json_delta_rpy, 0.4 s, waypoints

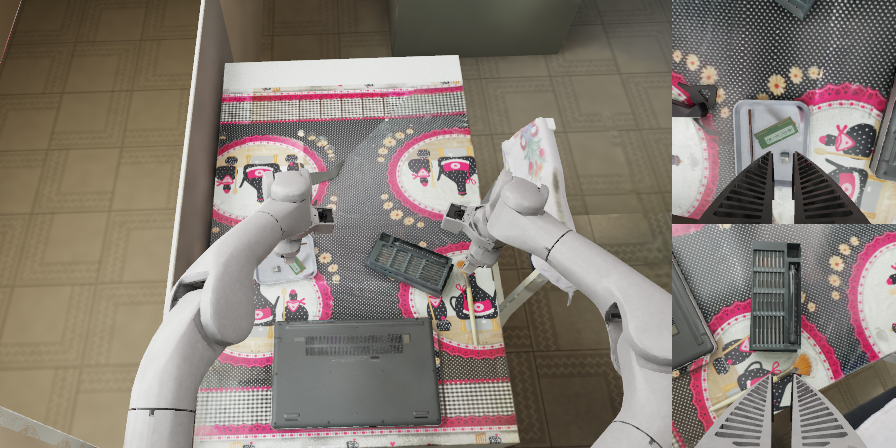R 586 -275 123, 10 5 -99, 90 -44 7, 21. L 638 129 84, 9 10 -99, -99 -13 -11, 22. Camera 36 6 1309, 49 1 -87, -2 -100 -2

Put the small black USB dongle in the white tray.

{"done": true}
